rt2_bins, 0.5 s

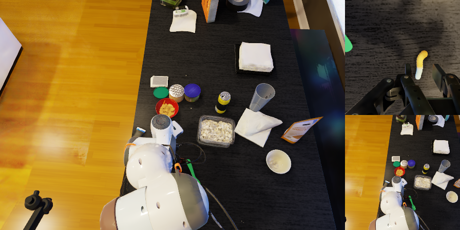R 503 268 38, 0 -1 -100, -21 98 -1, 35. Camera 170 128 1137, 43 13 -89, 29 -96 0

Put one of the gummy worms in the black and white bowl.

0 128 128 116 128 128 128 153
